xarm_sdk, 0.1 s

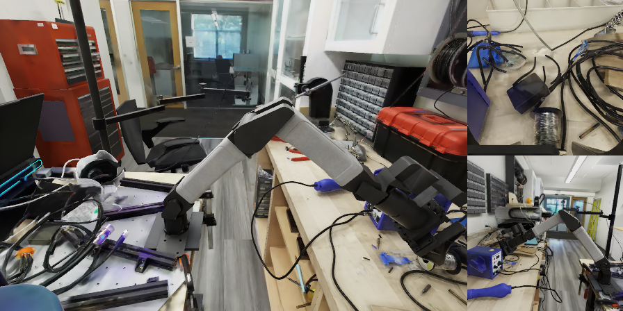R 604 -132 54, 84 -18 -50, -19 -98 3, 64. Camera 131 -487 467, 4 90 -44, 100 -4 3
arm.set_servo_cartesian([603.8, -132.0, 54.3, 176.4, -59.6, -7.8])
arm.set_gripper_position(734)

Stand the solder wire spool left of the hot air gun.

arm.set_servo_cartesian([604.4, -133.2, 27.5, 176.8, -57.3, -8.2])
